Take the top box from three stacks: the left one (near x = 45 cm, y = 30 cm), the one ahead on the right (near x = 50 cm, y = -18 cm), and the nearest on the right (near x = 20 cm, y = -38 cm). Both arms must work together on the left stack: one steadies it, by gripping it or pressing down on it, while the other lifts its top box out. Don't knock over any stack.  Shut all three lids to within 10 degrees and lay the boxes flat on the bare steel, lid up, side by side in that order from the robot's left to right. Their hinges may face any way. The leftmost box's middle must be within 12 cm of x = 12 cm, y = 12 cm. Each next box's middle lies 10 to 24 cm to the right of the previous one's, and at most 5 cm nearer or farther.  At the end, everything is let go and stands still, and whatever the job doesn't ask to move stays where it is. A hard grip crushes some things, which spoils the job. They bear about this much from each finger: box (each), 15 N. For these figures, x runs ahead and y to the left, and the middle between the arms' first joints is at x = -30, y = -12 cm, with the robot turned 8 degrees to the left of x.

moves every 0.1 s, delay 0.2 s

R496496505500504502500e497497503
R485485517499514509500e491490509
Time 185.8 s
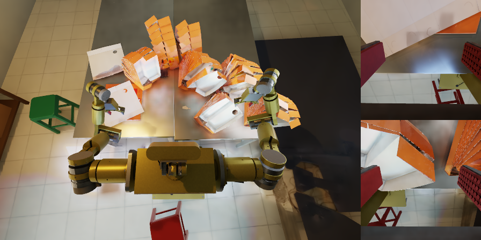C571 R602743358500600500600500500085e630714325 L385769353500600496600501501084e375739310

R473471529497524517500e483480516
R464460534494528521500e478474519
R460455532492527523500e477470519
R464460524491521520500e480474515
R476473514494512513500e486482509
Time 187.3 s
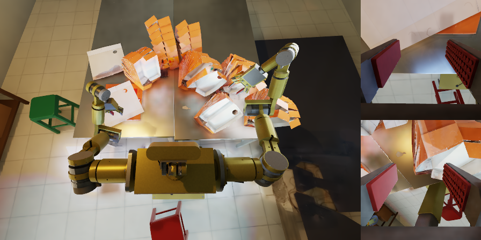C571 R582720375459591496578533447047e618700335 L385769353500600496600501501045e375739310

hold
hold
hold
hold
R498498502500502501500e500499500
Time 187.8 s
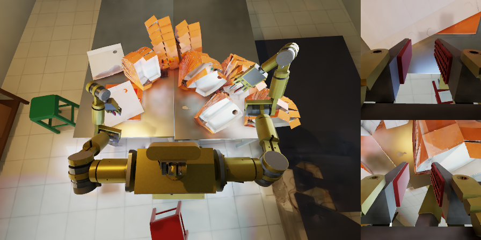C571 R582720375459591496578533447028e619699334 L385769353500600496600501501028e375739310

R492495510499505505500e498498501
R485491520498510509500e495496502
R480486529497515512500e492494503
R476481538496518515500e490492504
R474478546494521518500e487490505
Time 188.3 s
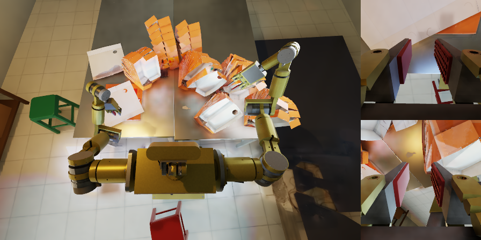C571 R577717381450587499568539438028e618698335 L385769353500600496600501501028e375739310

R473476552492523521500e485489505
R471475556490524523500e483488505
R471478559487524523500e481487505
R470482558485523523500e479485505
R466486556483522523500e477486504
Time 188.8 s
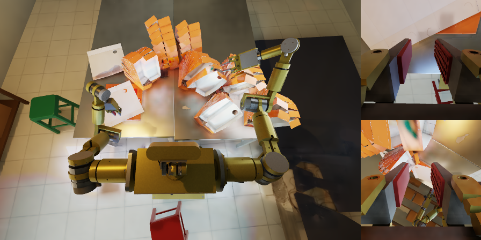C571 R562705410424563516517543412028e610693337 L385769353500600496600501501028e375739310

R461492551481521523500e477485503
R455498546479518522500e476485502
R446505537478515520500e477480501
R440508527479513517500e473482500
R432509517480509515500e476483499
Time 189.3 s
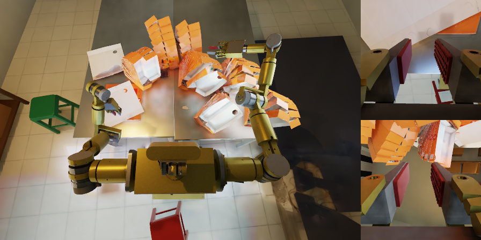C571 R541701439413537532467505406028e598684339 L385769353500600496600501501028e375739310

R426511506480506513500e482482498
R424512496481505511500e478484497
R423508487484502509500e477485496
R426505480486501507500e479487496
R435504477488500505500e483486495
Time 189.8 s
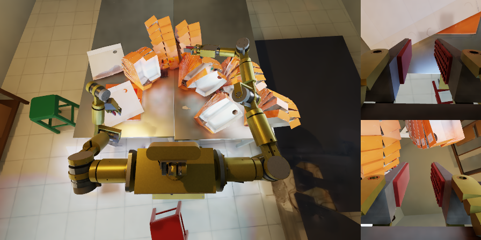C571 R503707444410528534457460419028e585675338 L385769353500600496600501501028e375739310

R441500474490499505500e484491495
R452499479493499504500e488492496
R467498483496499502500e491495497
R481501489498500501500e498496498
R494498496e500500499
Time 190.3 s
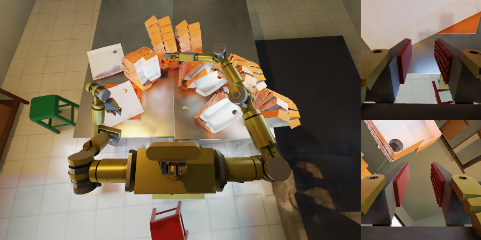C571 R472708432408526529461442428028e577670336 L385769353500600496600501501028e375739310

hold
hold
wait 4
R499502501499500500500e497503500
R496508502497502502500e498507500
R492516503494505505500e503509501
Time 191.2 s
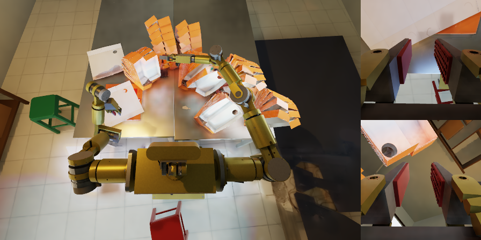C571 R469708431408525529462441429028e577669336 L385769353500600496600501501028e375739310

R490523504491508507500e505514502
R487527503489509509500e506518502
R484528500487510511500e504522501
R483528500486512511500e506523501
R483524498486512511500e506525500
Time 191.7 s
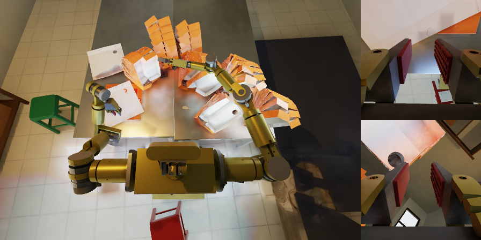C571 R464717432409520536461429441028e577675336 L385769353500600496600501501028e375739310

R484517498485513512500e506526499
R487512498485513512500e506525499
R490504500487513512500e506525498
R495498502488513511500e505523497
R500494503488512510500e506521497
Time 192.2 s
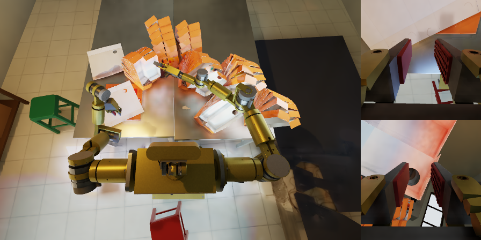C571 R455729433418513555469408476028e581689336 L385769353500600496600501501028e375739310

R505490506489511509500e505518497
R509489507492511508500e505516497
R510490507493509507500e504513497
R508491505496506504500e503509498
R506494504497504504500e502505499
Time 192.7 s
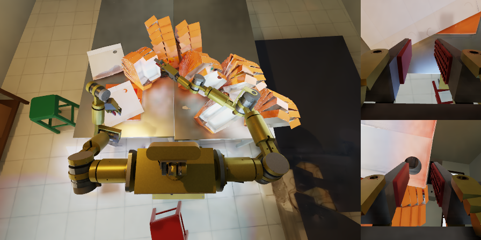C571 R457725435430512570483401500028e583699335 L385769353500600496600501501028e375739310

R502498501e501502499
hold
hold
hold
hold
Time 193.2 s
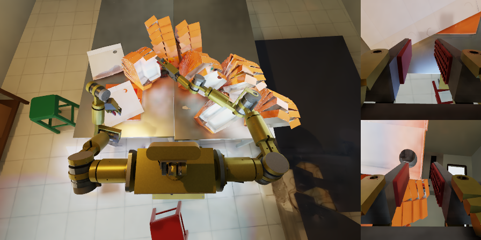C571 R459723437433512573487401504028e584701334 L385769353500600496600501501028e376738311

L502497509502499499500e502498503
L508489533507498496500e509492511
L514477562514497492500e518483520
L516462585519496490500e525474528
L515448599522497489500e531464532
L512436605525498491500e536455533
L510430600524500494500e539450530
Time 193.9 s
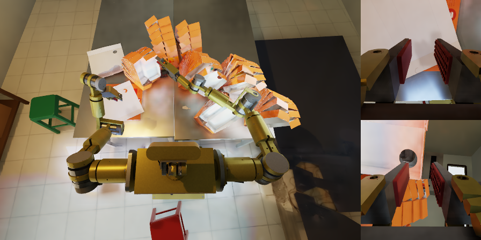C571 R459723437433512573487401504028e584701334 L389757383510597520599488505028e384729320

L511428590523503498500e540445525
L514430578521505502500e539446518
L519438563517507504500e535449512
L521446547514507505500e530456506
L519458533511506505500e523467502
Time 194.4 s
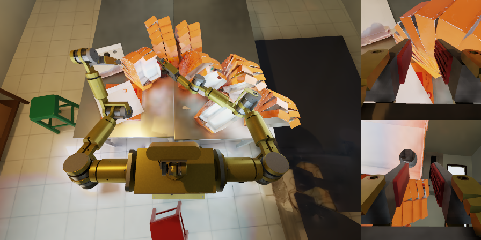C571 R459723437433512573487401504028e584701334 L394721433516580558599485493028e403704333

L515476518506504503500e514481500
L506491506502501502500e505493500
L501498500
hold
hold
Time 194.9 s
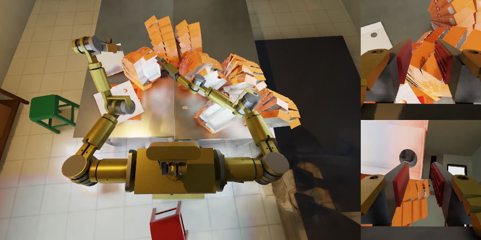C571 R459723437433512573487401504028e584701334 L400706445516572567598493484028e412691335

hold
L502523505499500501500e504510497
L506566511496499503500e512526492
L508575507495499503500e514529490
L506539500497500501500e508515494
L502509499
hold
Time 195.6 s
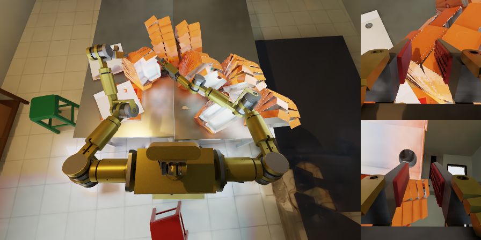C571 R459723437433512573487401504028e584701334 L402726449513575564599496486028e416698332

hold
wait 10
R498500502e497497500
R495499507e490496500
R492498512500500502500e482497498
R488498515500500504500e474496496
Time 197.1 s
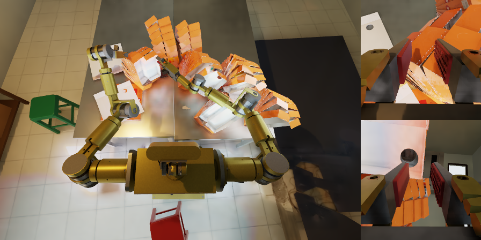C571 R459724438433512573487401505028e582701334 L402725450512575566599496486028e416699332

R487499516500501504500e469495494
R488500513499501504500e468494493
R489502510499501504500e470493492
R492502507500501503500e472495491
R495503504e479494493
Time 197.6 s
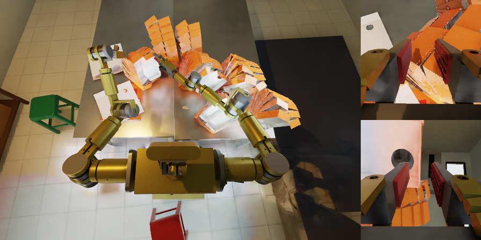C571 R453723446433508574494400505028e569698332 L402725450512575566599496486028e416699332

R498502502500501501500e487496495
Re494500498
hold
hold
hold
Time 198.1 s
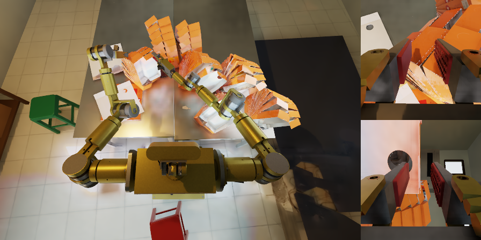C571 R451724447434506575497400505028e561696329 L402725450512575566599496486028e416699332

hold
hold
hold
hold
hold
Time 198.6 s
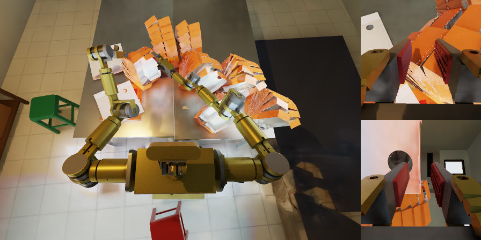C571 R451724447434506575497400506028e561696329 L402725450512575566599496486028e416699332

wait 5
R499500500500500500477
R500500500500500500477
R500499500500500500487
hold
hold
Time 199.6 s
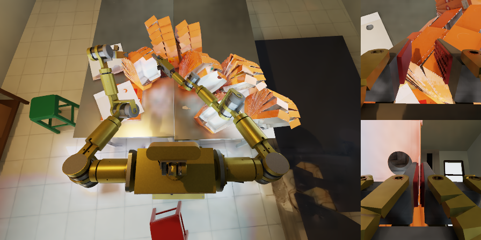C571 R451724447434506574496400504001e561696329 L402725450512575566599496486028e416699332

hold
L500502500
hold
hold
L501502499
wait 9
Re500499500
R500501499e504501501
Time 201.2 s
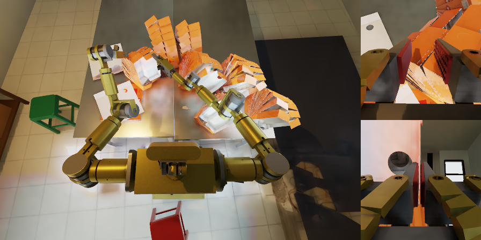C571 R451724447434506575497400505002e561696329 L402725450512575566599496486028e416699332

R501501497499500499500e511504504
R502499495497500499500e517505506
R505500493497501498500e522508506
R508498492498501498500e524510506
R510494489498500498500e527510506
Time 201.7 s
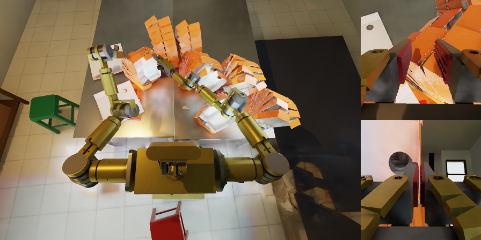C571 R452723446434509575495400507002e566698331 L402725450512575566599496486028e416699332

R513493487498501498500e529511505
R517493486498502498500e529510504
R518491484499501497500e528510503
R518491483500501497500e526509501
R519492484500501497500e524508500
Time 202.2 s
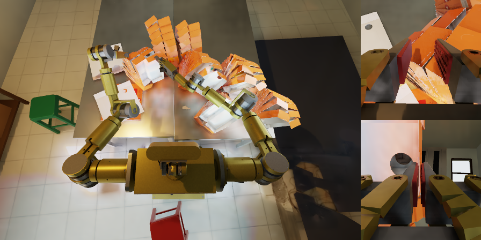C571 R458720439436514576491401511002e580703333 L403726450513575565599496486028e416699332

R516493486500501497500e520506500
R513495489e515504500
R508497493e510503500
R502500497e504502500
R500502499
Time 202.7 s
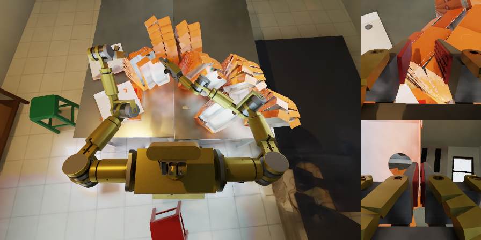C571 R466716432438517577487401511002e590706334 L403726450513575565599496486028e416699332

R500501498
R500501498
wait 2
L497500500500500501500e499501500
L491496500501500504500e497503500
L484491500502500508500e495506500
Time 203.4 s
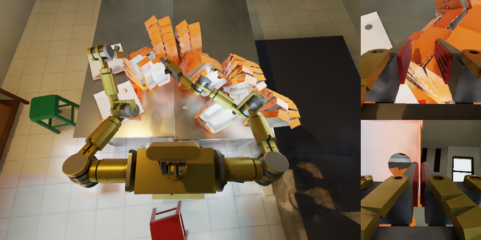C571 R467716432438517577487401511002e591706334 L403726450512575565599496486028e416699332

L478486500504500511500e493508501
L473480500505500513500e490510500
L473475499505500516500e487511501
L476471498506500519500e486513500
L482467496507502520500e486515499
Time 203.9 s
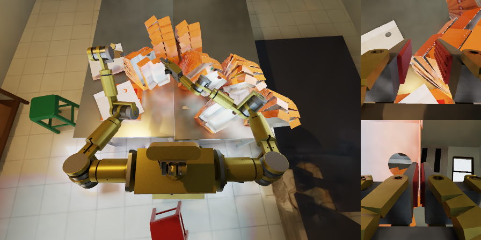C571 R467716431438517577487401511002e591706334 L393719449499572569598515486028e413703332

L490468494507504521500e485516499
L500467492507505523500e484517498
L511470490507506523500e484517497
L522474488507508523500e484518496
L535480484506511523500e485518495
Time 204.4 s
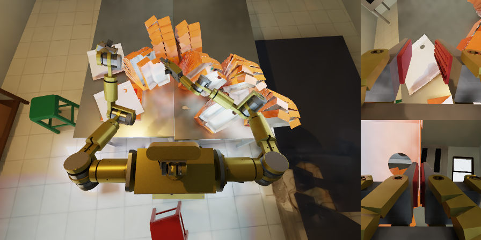C571 R467716431438517577487401511002e591706334 L388701446477557579583554485028e405711331

L542489481505512521500e487518494
L548497478504513520500e487518493
L555504474504514519500e488518492
L557512470503515518500e489518491
L554520468501515516500e490517491
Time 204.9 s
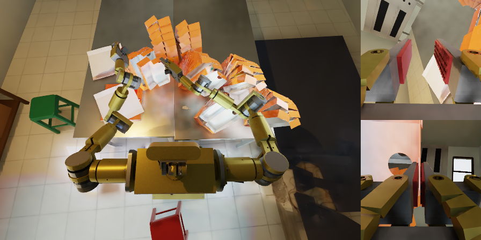C571 R467716431438517577487401511002e591706334 L406693437474539588553582479028e398720329

L551523467500515513500e491516491
L548524466500515511500e492514491
L542525466499513510500e493513491
L533525469499511508500e495511492
L526520475499509506500e495509493
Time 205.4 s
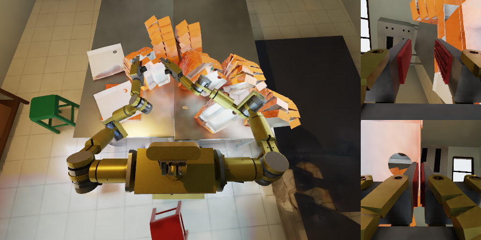C571 R467716431438517577487401511002e591706334 L435702420490531594521593471028e393728324

L518516481499507505500e497506496
L511509489499504502500e498503497
L503504496e500501500
hold
hold
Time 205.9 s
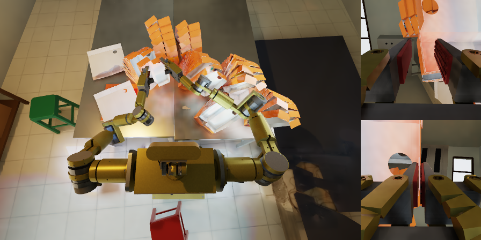C571 R467716431438517577487401511002e591706334 L448712408501533595506594467028e390732321

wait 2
L493502512503496500500e496500500
L478508535510489500500e485501498
L467515548514487501500e478501496
L472515537510491502500e482501497
L488508515504497502500e493500499
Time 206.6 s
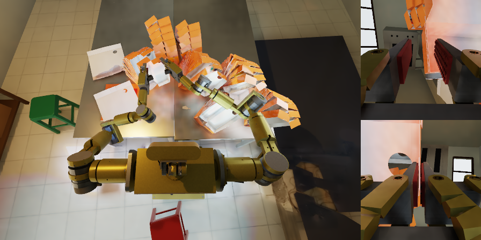C571 R467716431438517577487401511002e591706334 L442714418491523597510597478028e387733320

L497502503
hold
hold
hold
L500500499500500500478
L500500499500500500478
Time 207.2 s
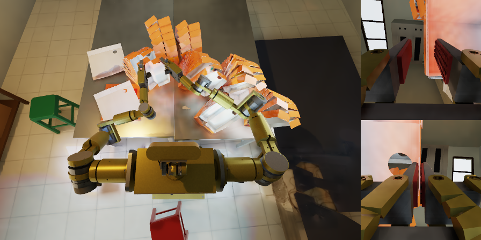C571 R467716431438517577487402511002e591706334 L436717424485517597509598485028e383733319

L500500500500500500488e508510493
Le508510493
L500502499
hold
R500500500501500500526
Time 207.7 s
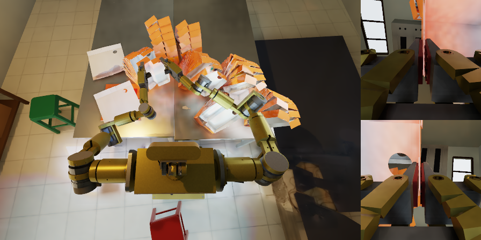C571 R467715431438517577487401511002e591706334 L436717424485517598509598485002e384735318

R500500500501500500526
R500500500500500500519
hold
hold
hold
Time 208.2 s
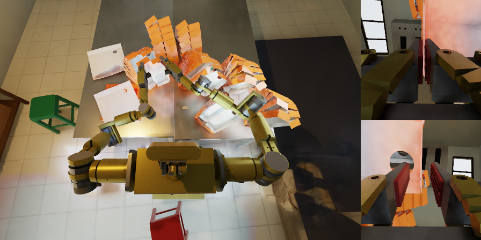C571 R467716431439517577487401511027e592706334 L436717424485517597508598484002e384735318

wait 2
R503498497499500500500e506494502
R513495487495499499500e521479507
R527498476491498498500e539461509
R542508469488499496500e549450506
R554518468486502494500e550447500
R556522471486504494500e543453495
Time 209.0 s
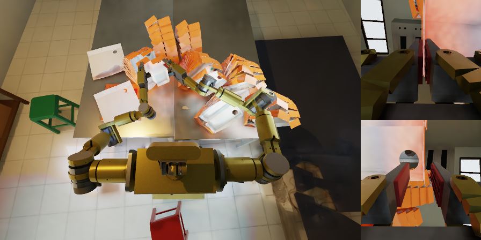C571 R472715425437523574487403519027e600698336 L435717424485517597508598484002e384735318

R540516482492504495500e527471494
R518506494497502498500e511489497
R503499499
hold
hold
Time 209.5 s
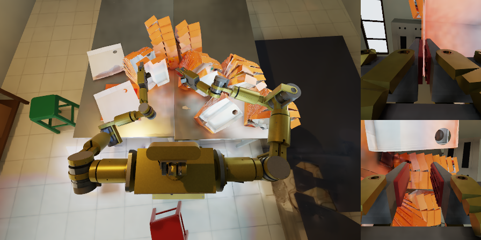C571 R494724413444543571480410539027e618679335 L435717424485517597508598484002e384735318

hold
L499502500499499499500e502500501
L493508501495498499500e503500501
L487515502491498498500e504500501
L484522501487497496500e505499501
L483529498483497496500e507499502
L486534493480499495500e508499501
L491536487478501493500e509499501
